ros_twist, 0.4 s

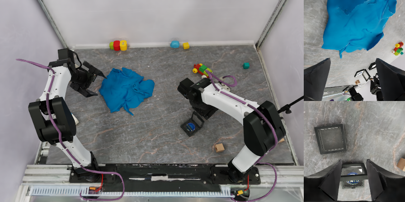R 265 -200 93, 31 -52 -80, -83 -56 4, 47. L 381 297 139, 39 -29 -88, 71 -51 48, 85. Camera -168 11 945, 50 4 -87, 1 -100 -4

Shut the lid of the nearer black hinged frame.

right_twist: {linear: {x: -0.010, y: 0.013, z: -0.048}, angular: {x: 0.00, y: 0.00, z: -0.01}}
right_gripper: {position: 0.046}
left_twist: {linear: {x: 0.000, y: 0.000, z: 0.000}, angular: {x: 0.00, y: 0.00, z: 0.00}}
left_gripper: {position: 0.085}
